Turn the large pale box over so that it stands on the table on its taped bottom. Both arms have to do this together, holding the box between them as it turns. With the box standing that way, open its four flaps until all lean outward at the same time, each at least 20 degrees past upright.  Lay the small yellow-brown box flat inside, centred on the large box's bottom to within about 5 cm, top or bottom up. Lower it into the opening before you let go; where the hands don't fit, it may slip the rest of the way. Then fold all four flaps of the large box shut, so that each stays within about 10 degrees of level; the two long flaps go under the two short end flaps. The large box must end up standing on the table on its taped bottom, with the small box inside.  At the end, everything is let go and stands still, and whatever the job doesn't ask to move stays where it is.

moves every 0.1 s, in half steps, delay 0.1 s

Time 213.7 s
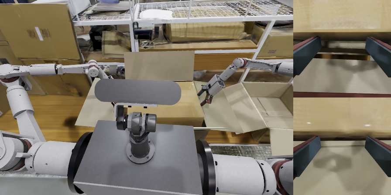C545 R578681420464593512504489599075e654576344 L458682424536593508497510400073e349594384 E500547

R512500501 L488500501
R512500501 L486500501
R510488499 L490488501e487510493
R506476499 L494476501e489506495
R504470502 L496470500
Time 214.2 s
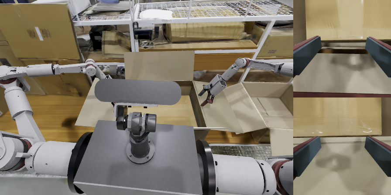C545 R579680419463592511505490599074e656576343 L456679424537593508496510401073e347595382 E500547

R504470502 L496472500
R504472502 L496472500
R504472500 L496472500
R504472500 L496472500
R504476502 L496476500
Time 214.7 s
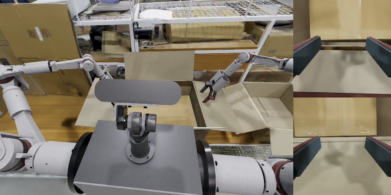C545 R580673419463592511505490599074e656573340 L455673424537593508496510401073e346593381 E500547

R504476502 L496476500
R506472501 L496474500
R504472502 L496472502
R504472500 L494470503e496502496
R504472500 L496470500e496502496
